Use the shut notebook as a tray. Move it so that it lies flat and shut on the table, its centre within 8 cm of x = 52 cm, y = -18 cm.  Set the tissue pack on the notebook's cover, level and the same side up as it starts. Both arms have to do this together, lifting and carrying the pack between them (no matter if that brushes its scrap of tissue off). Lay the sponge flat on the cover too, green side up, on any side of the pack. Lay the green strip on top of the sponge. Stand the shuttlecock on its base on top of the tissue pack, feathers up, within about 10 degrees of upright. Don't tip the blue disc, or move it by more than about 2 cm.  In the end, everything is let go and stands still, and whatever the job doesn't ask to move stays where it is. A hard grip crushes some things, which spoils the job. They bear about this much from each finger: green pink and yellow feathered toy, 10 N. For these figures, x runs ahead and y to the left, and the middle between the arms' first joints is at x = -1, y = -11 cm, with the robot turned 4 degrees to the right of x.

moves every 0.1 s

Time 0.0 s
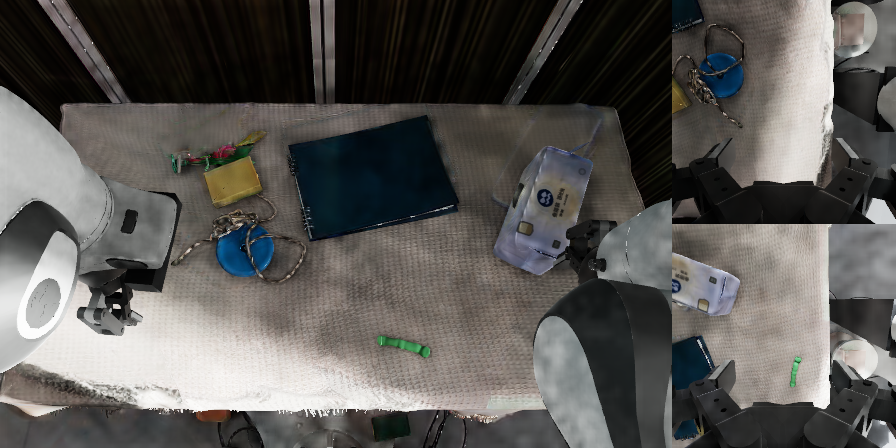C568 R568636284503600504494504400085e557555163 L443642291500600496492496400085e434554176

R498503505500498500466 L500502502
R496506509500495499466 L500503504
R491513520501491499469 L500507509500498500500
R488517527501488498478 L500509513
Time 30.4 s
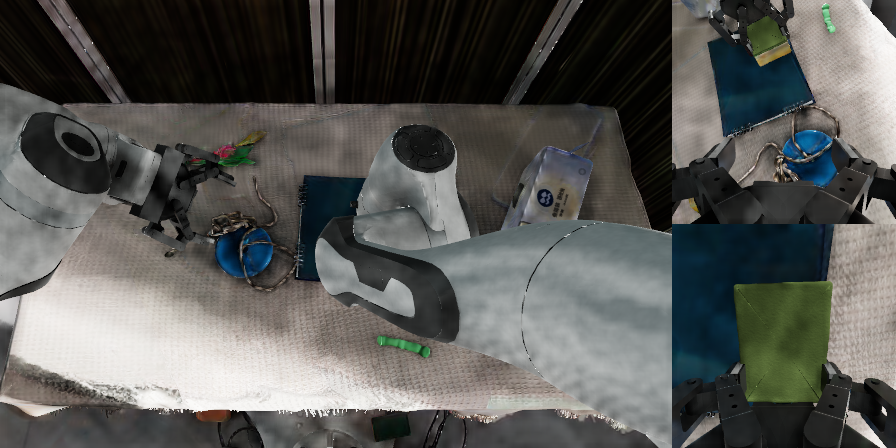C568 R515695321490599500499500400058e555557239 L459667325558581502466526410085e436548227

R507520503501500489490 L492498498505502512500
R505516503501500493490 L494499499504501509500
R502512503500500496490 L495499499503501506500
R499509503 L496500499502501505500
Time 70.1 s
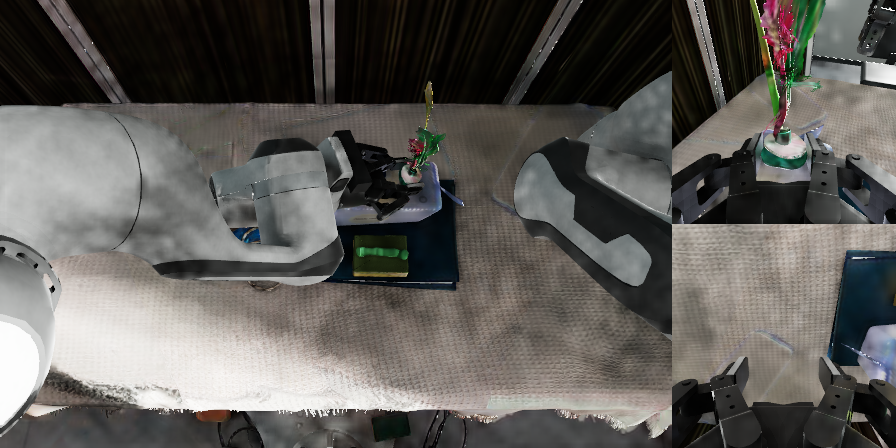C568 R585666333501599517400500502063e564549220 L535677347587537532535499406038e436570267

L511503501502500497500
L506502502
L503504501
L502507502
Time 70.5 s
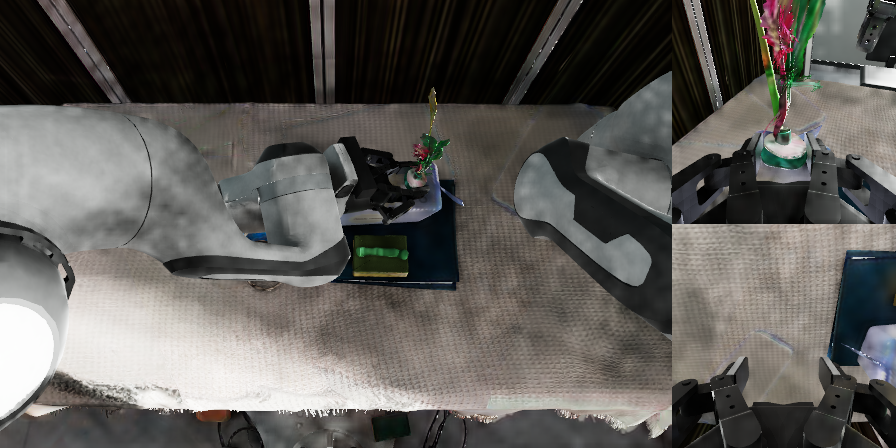C568 R585666333501599517400500502063e564549220 L537679347588536532535500406038e436572269

L502505502501499499500
L503504502
L502503502
L501502502
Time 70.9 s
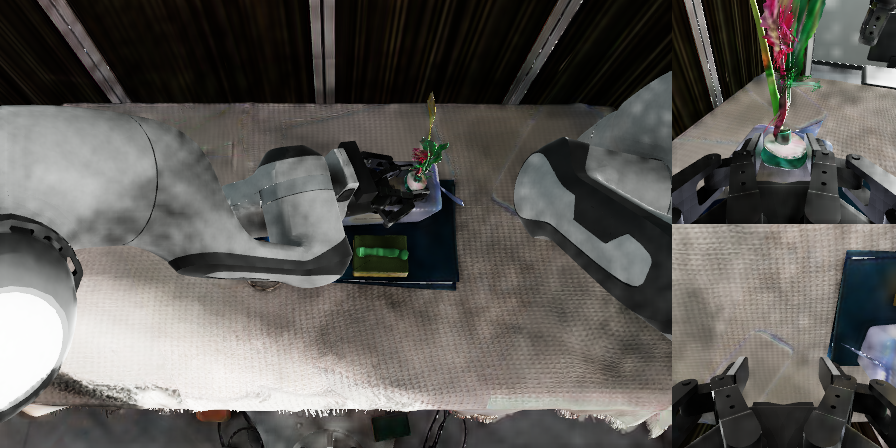C568 R585666333501599517400500502063e564549220 L538682347588535533536500407038e436573270

L501500502
L501499502
L501499502
L501499502
L501499502
hold
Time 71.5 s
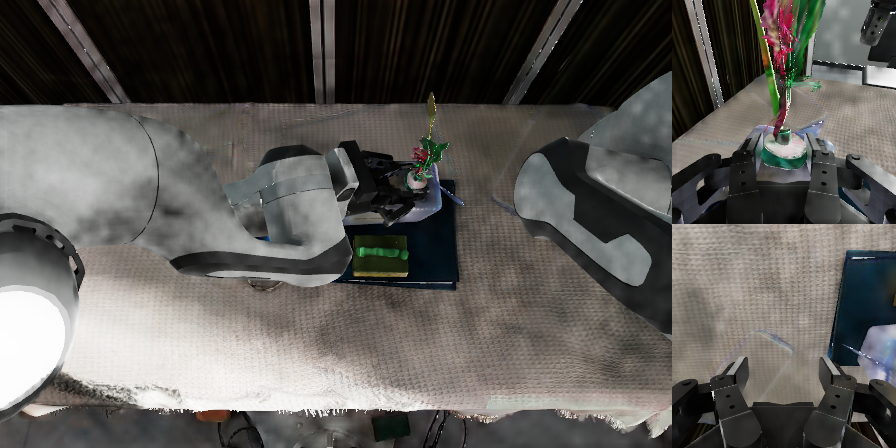C568 R585666333501599517400500502063e564549220 L538682347588535533536500407038e436573271

hold
hold
hold
L500500500500500500522
L500500500500500500522
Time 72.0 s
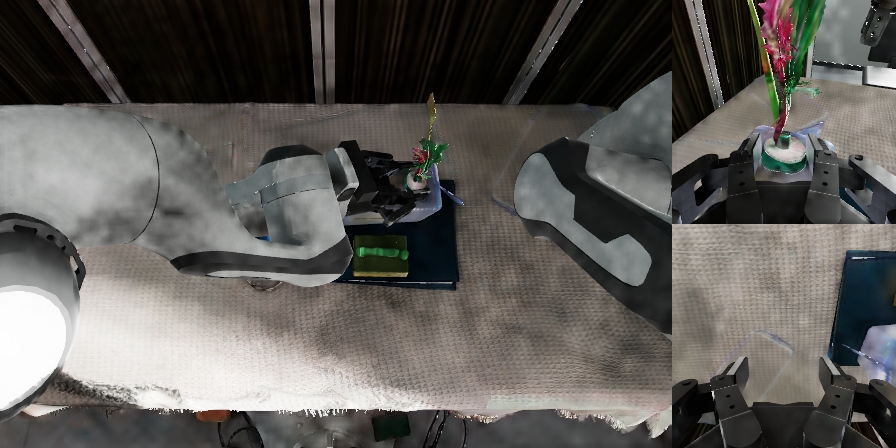C568 R585666333501599517400500502063e564549220 L538681348588535533536500407046e436573271

L500500500500500500519
L500500500500500500509
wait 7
L497499499
L495498498
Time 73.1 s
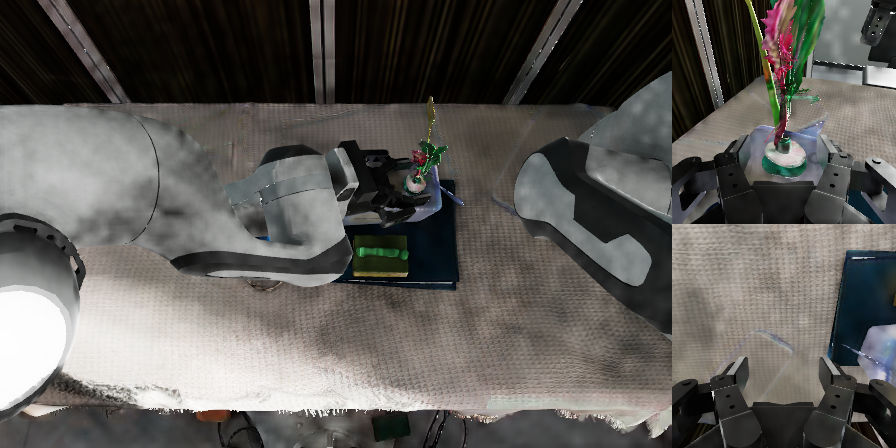C568 R585666333501599517400500502063e564549220 L538681348588535534536500407059e436573270

L488495495
L484492493
L479488490
L479487490
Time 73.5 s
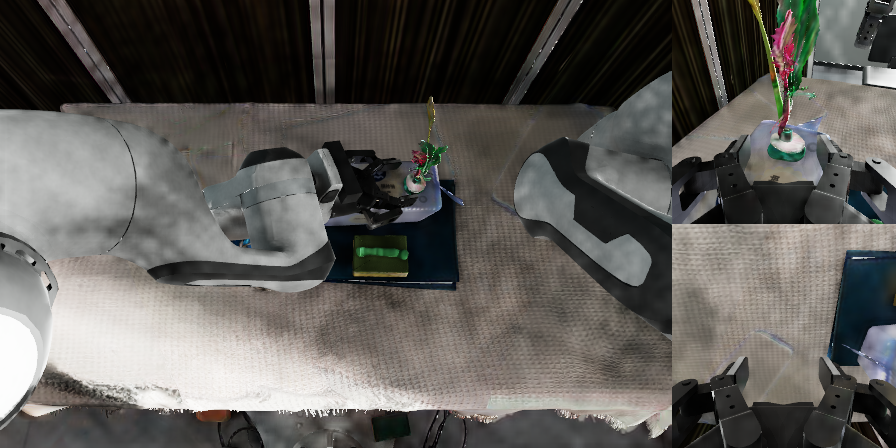C568 R585666333501599517400500502063e564549220 L531678346587535534536500407059e434569266

L482489491
L486492493
L490494494
L491494494
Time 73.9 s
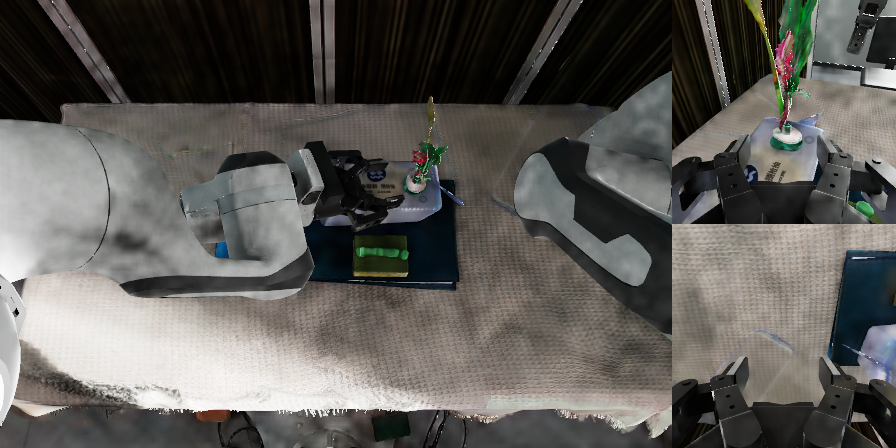C568 R585666333501599517400500502063e564549220 L525675344587535534536500407059e433565261

L492494495
L494495495
L495497496
L494496496
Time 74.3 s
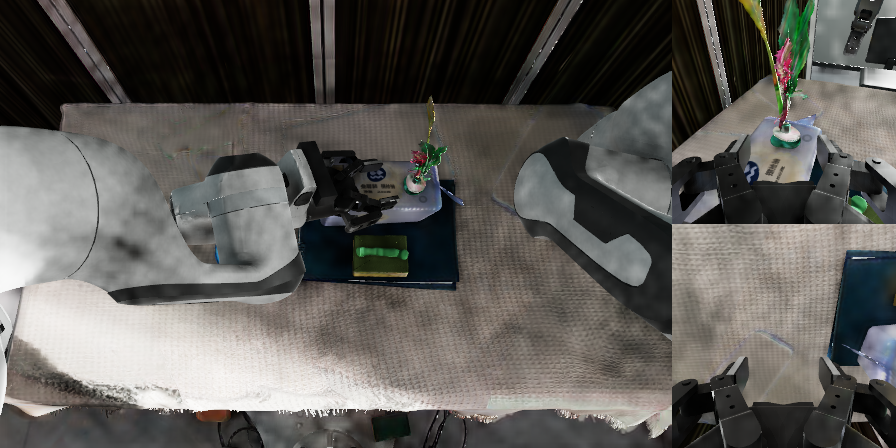C568 R585666333501599517400500502063e564549220 L523674342587535534536500407059e433563258

L492495496
L494496497
L498499497
L501500498
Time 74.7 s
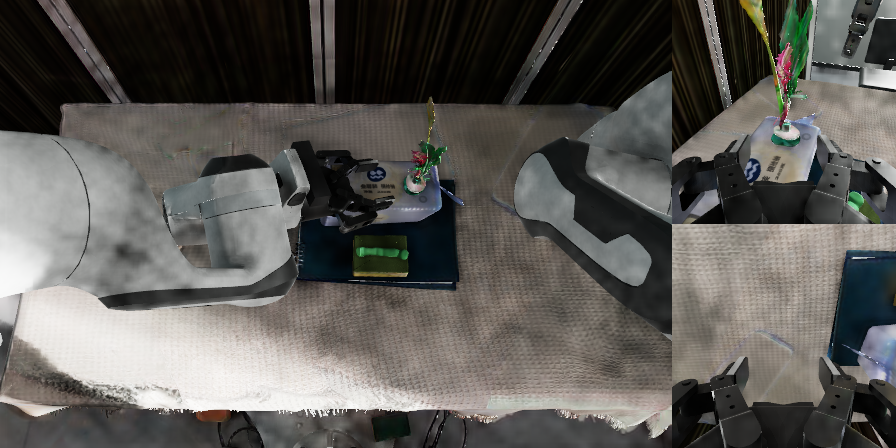C568 R585666333501599517400500502063e564549220 L521672342588535534536500407059e433561257

hold
hold
hold
hold
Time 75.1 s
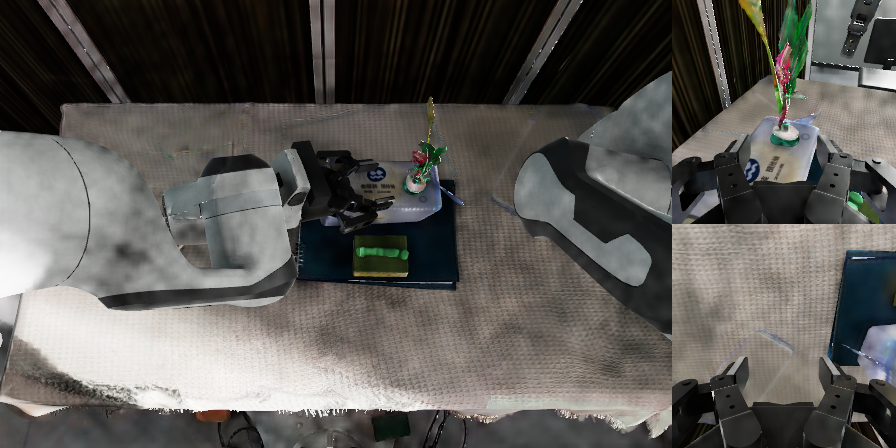C568 R585666333501599517400500502063e564549220 L521672342588535534536500407059e433561257

hold
hold
hold
hold
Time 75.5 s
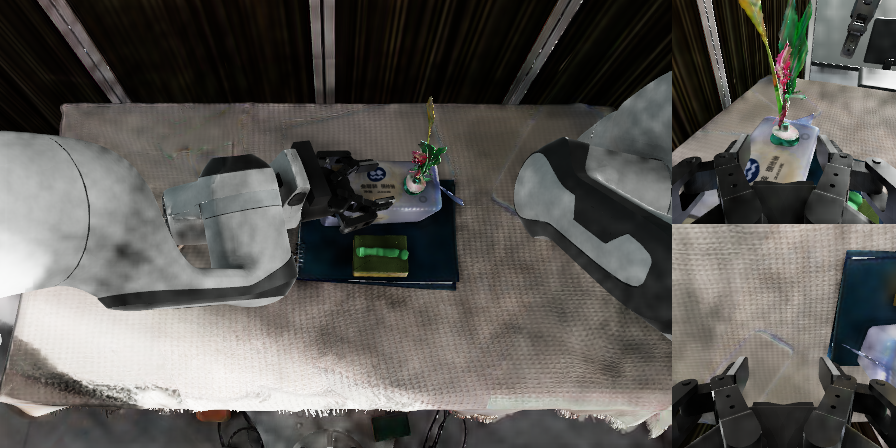C568 R585666333501599517400500502063e564549220 L521672342588535533536500407059e433561257

hold
hold
hold
hold
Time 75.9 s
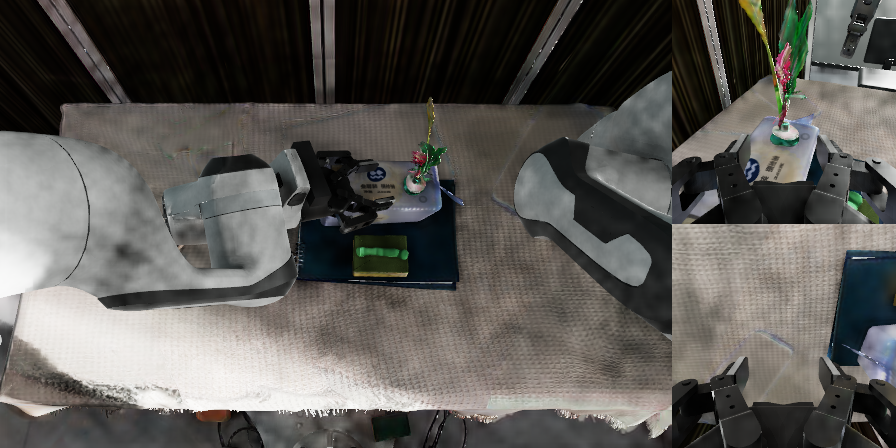C568 R585666333501599517400500502063e564549220 L521672342588535533536500407059e433561257

hold
hold
hold
hold
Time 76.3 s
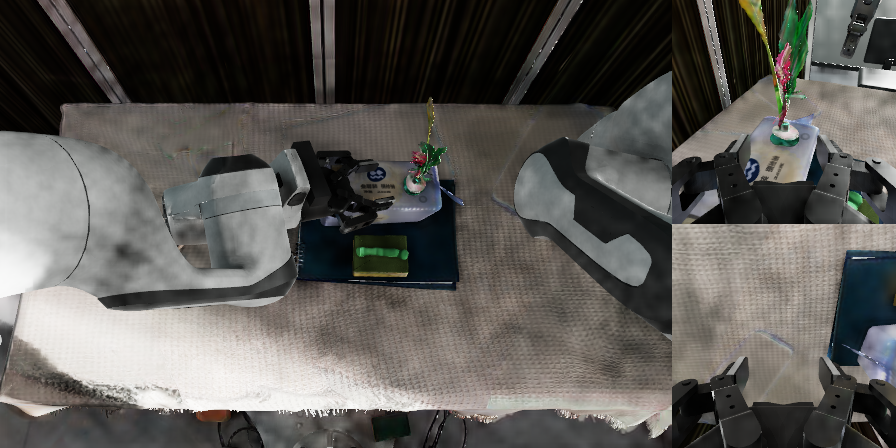C568 R585666333501599517400500502063e564549220 L521672342588535533536500407059e433561257

done
